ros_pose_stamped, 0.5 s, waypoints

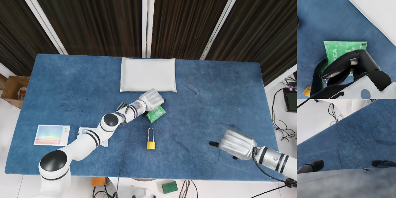R 317 -275 123, -23 12 -97, 47 88 0, 87, tips -22 77 136, -30 150 143, -33 83 89, -45 83 72, -61 80 64. L 513 -2 11, -14 -10 -99, 66 -75 -2, 93, tips 4 74 139, 15 154 145, 23 84 90, 37 81 75, 53 79 68. Camera 199 32 885, 39 -1 -92, 4 -100 3
right_pose: {position: {x: 0.3166, y: -0.2750, z: 0.1226}, orientation: {x: -0.241, y: -0.961, z: -0.030, w: 0.128}}
right_gripper: {position: 0.0869}
right_thumb: {thumb_x: -0.0220, thumb_y: 0.0772, thumb_z: 0.1355}
right_index: {index_x: -0.0301, index_y: 0.1497, index_z: 0.1431}
right_middle: {middle_x: -0.0326, middle_y: 0.0831, middle_z: 0.0887}
right_ring: {ring_x: -0.0452, ring_y: 0.0835, ring_z: 0.0721}
right_little: {little_x: -0.0613, little_y: 0.0801, little_z: 0.0639}
left_pose: {position: {x: 0.5134, y: -0.0022, z: 0.0106}, orientation: {x: 0.932, y: 0.352, z: -0.082, w: 0.023}}
left_gripper: {position: 0.0932}
left_thumb: {thumb_x: 0.0044, thumb_y: 0.0736, thumb_z: 0.1393}
left_index: {index_x: 0.0147, index_y: 0.1537, index_z: 0.1446}
left_middle: {middle_x: 0.0232, middle_y: 0.0840, middle_z: 0.0897}
left_ring: {ring_x: 0.0371, ring_y: 0.0810, ring_z: 0.0754}
left_little: {little_x: 0.0534, little_y: 0.0788, little_z: 0.0682}

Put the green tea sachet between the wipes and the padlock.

right_pose: {position: {x: 0.3166, y: -0.2749, z: 0.1226}, orientation: {x: -0.241, y: -0.961, z: -0.030, w: 0.128}}
right_gripper: {position: 0.0928}
right_thumb: {thumb_x: -0.0220, thumb_y: 0.0776, thumb_z: 0.1353}
right_index: {index_x: -0.0302, index_y: 0.1493, index_z: 0.1431}
left_pose: {position: {x: 0.5129, y: -0.0014, z: 0.0116}, orientation: {x: 0.932, y: 0.352, z: -0.082, w: 0.020}}
left_gripper: {position: 0.0984}
left_thumb: {thumb_x: 0.0043, thumb_y: 0.0743, thumb_z: 0.1389}
left_index: {index_x: 0.0148, index_y: 0.1530, index_z: 0.1447}
